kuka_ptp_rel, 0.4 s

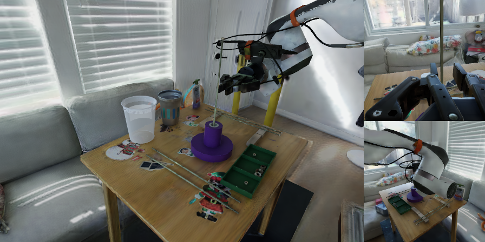R joints 27 14 -67 -116 84 70 58, 552 -52 205, 33 94 -11, 94 -34 -8, 28. Camera 380 534 424, 41 -77 -48, -88 -48 2

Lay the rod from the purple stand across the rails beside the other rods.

PTP_REL {A1 -1.88, A2 2.76, A3 2.36, A4 -0.16, A5 3.24, A6 -3.40, A7 -2.74}
GRIP(28.0)
